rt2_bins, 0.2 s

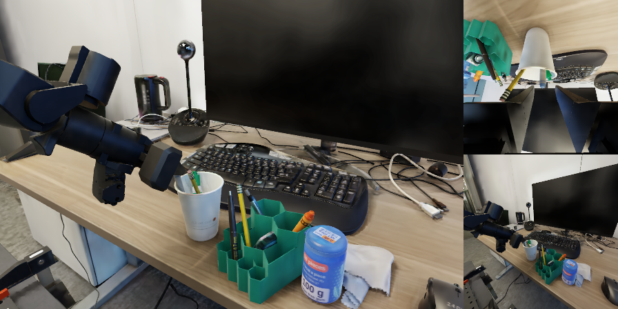R 550 57 146, 79 -16 -59, 18 98 -2, 35. Camera 237 -322 358, 73 58 -37, 61 -79 -2

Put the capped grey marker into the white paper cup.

0 117 131 159 128 128 128 154
